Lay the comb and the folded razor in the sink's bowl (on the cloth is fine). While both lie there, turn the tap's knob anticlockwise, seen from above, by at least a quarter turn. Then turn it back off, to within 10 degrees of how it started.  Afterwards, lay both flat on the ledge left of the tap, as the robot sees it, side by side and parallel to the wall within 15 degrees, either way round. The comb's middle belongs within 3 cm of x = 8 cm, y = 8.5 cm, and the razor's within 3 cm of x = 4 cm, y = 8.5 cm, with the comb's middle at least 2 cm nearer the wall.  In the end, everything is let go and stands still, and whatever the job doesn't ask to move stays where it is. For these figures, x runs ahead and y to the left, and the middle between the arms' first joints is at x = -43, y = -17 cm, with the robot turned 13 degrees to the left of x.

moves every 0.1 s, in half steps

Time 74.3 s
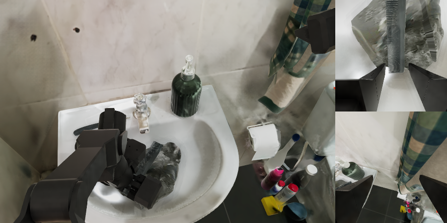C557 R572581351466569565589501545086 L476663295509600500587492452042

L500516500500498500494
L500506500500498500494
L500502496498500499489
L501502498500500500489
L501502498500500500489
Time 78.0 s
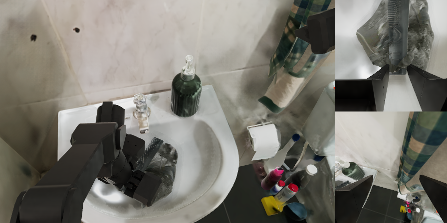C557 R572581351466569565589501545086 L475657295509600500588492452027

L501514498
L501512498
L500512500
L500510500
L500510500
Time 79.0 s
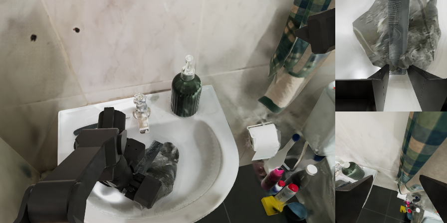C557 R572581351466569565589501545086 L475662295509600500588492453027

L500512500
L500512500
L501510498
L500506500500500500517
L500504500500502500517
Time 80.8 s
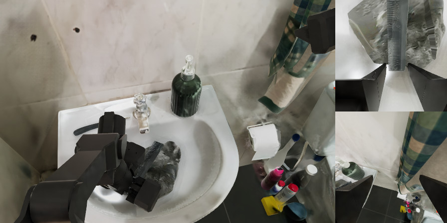C557 R572581351466569565589501545086 L475664294509600500588492453037

L499500497500500500489
L499502497498500499489
L500500500500500500489
L500500500500500500491
L500500500500500500492
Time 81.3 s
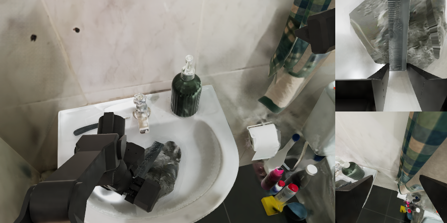C557 R572581351466569565589501545086 L475665294509600500588492453028

L500500500500500500493
L500500500500500500494
L500500500500500500505
L500488500
L500476500
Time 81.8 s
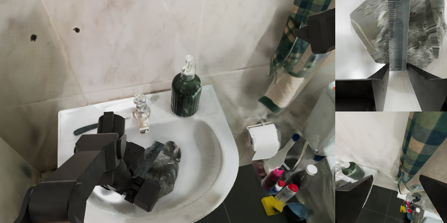C557 R572581351466569565589501545086 L475663294509600500588492453028

L500470500
L500470500
L500468500
L500474500
L500486500
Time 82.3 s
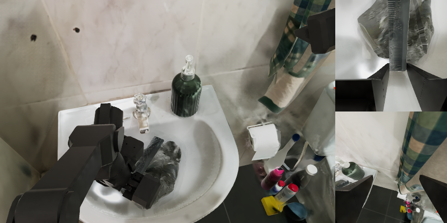C557 R572581351466569565589501545086 L475656294509600500588492453028

hold
hold
hold
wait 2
L489496500501504503500
L478490502503506503500
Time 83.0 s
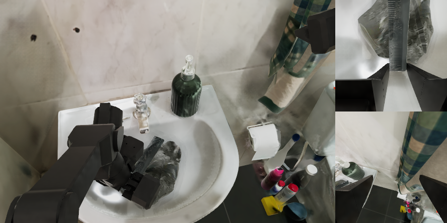C557 R572581351466569565589501545086 L475656294509600500587492452028

L473486505507508505500
L473484505507508505500
L473484503506508507500
L473484503504510506500
L471486502504508506500
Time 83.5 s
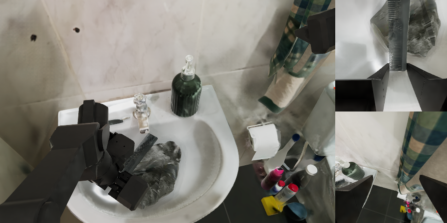C557 R572581351466569565589501545086 L467652295505600504583498445028

L482490502503506503500
L482490502505506504500
L478488502505508504500
L471486502505508504500
L473484505507508505500
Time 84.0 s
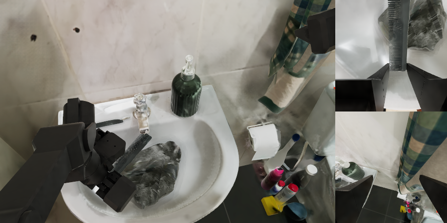C557 R572581351466569565589501545086 L462649295503600508580502440028

L475486504507508505500
L473486503507508505500
L473486503505508504500
L482488502503506503500
L482488504505506504500
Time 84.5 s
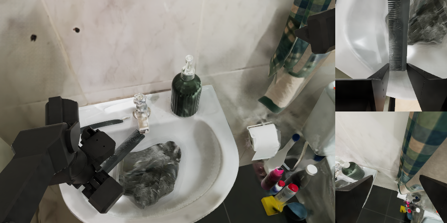C557 R572581351466569565589501545086 L456646296501599513576508435028

L478488502504508506500
L473486503504508506500
L473484503504510506500
L473484505507508505500
L473484503507508505500
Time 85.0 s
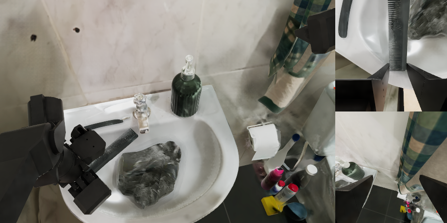C557 R572581351466569565589501545086 L450642297497598517570514430028

L473486503507508505500
L482490502503506503500
L483490506503506503500
L481488512507508505500
L476488512507510505500
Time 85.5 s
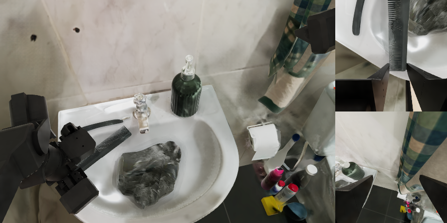C557 R572581351466569565589501545086 L445640298496597522565519427028

L475486514506512507500
L475486514506510507500
L476488512506510507500
L482492519507510505500
L485494524507510505500
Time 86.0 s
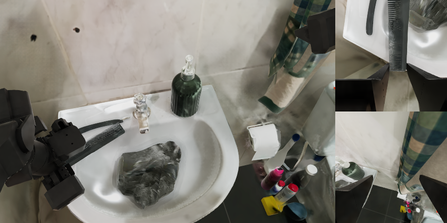C557 R572581351466569565589501545086 L439637302494596528557527422028

L488494527509510505500
L488494527506510507500
L487494529506510507500
L488494527507510505500
L492498527507510505500
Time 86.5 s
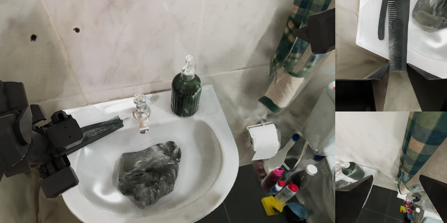C557 R572581351466569565589501545086 L436636309492594534549534420028

L495498530507508505500
L495500530505508504500
L495500530505508504500
L497500531507508505500
L497498531507510505500
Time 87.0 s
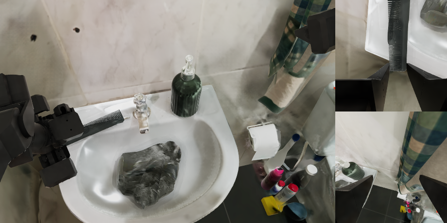C557 R572581351466569565589501545086 L435636316491591540542539418028

L496498533507510505500
L497500520503506503500
L497500520503504503500
L497502525503506503500
L496502526505506504500
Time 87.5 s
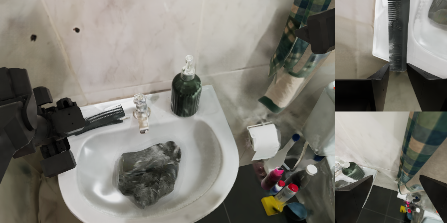C557 R572581351466569565589501545086 L435637322491590543536543417028

L497500525505506504500
L498502523503506503500
L498500523503506503500
L499500521503506503500
L498500516504504501500
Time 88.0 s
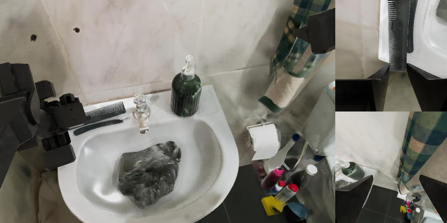C557 R572581351466569565589501545086 L434637327491588546531547417028

L499502515504504501500
L499500515
L497500514503504503500
L497500507
L499504504
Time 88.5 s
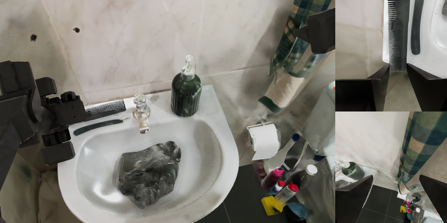C557 R572581351466569565589501545086 L434637330491587549527549417028

L499508504
L500510506
L500508506
L500506506
L500506506
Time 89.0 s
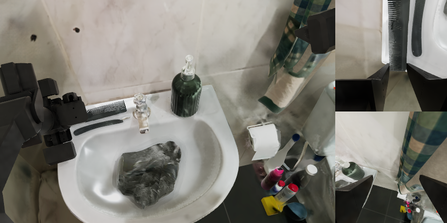C557 R572581351466569565589501545086 L434639331491587549527549417028

L500508506
L498508506
L497506507
L497506507
L498504506
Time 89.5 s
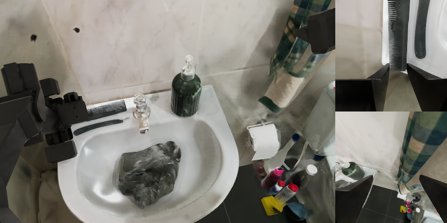C557 R572581351466569565589501545086 L433641332491587549527549417028

L499504502500500500514
L500502500500500500512
L500500500500500500507
hold
hold
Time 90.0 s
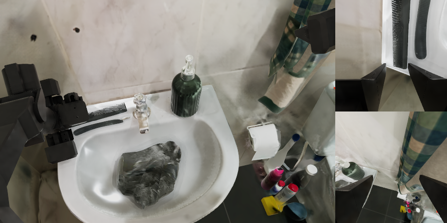C557 R572581351466569565589501545086 L433641333491587549527549417039

hold
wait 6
L500490494
L501480485
L502474484
L500476483
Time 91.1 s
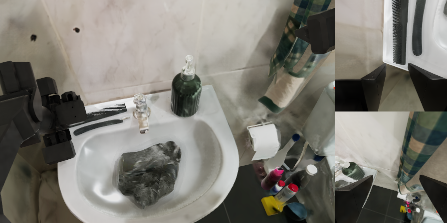C557 R572581351466569565589501545086 L433638330491587549528549417039

L500482487
L497484486
L489482483
L488482481
L486482480
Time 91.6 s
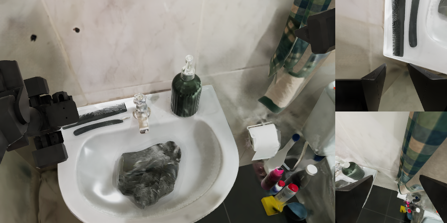C557 R572581351466569565589501545086 L431633326491587549528549418039

L488482481
L488482481
L492488486
L490486486
L487484482
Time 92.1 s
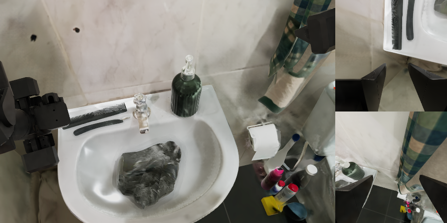C557 R572581351466569565589501545086 L429629323492587549528549418039

L486484480
L484484481
L484484481
L485484482
L487484484
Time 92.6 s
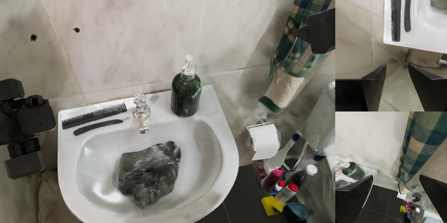C557 R572581351466569565589501545086 L424625318492587549528549418039

L493492491
L499498497
hold
hold
hold
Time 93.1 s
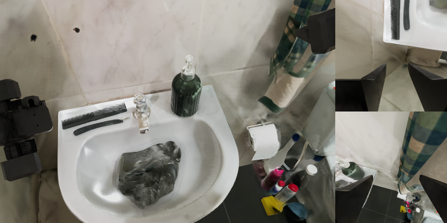C557 R572581351466569565589501545086 L424624317492587549528549418039

hold
hold
hold
hold
hold
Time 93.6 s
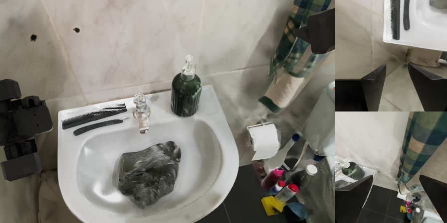C557 R572581351466569565589501545086 L424624317492587549528549418039

hold
hold
hold
hold
hold
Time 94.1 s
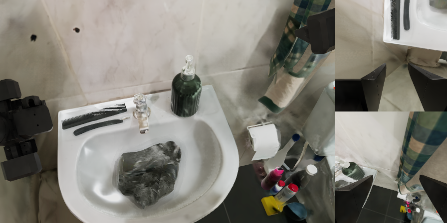C557 R572581351466569565589501545086 L424624317492587549528549418039

done
